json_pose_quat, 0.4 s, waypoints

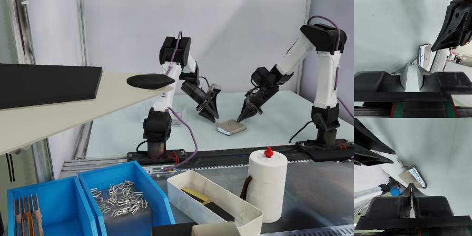R 240 -62 42, 16 68 -72, -19 -69 -69, 0. L 310 23 30, -34 -72 -60, -58 -34 74, 24. Camera -1033 393 534, 93 -14 -35, -15 -99 0
{"right": {"position": [0.240, -0.062, 0.042], "rotation": [0.373, -0.920, 0.119, -0.037], "gripper": 0.000}, "left": {"position": [0.310, 0.023, 0.030], "rotation": [0.445, 0.819, -0.362, -0.010], "gripper": 0.024}}

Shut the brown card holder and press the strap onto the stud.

{"right": {"position": [0.264, -0.055, 0.040], "rotation": [0.373, -0.919, 0.120, -0.040]}, "left": {"position": [0.297, 0.026, 0.024], "rotation": [0.444, 0.820, -0.362, -0.012]}}
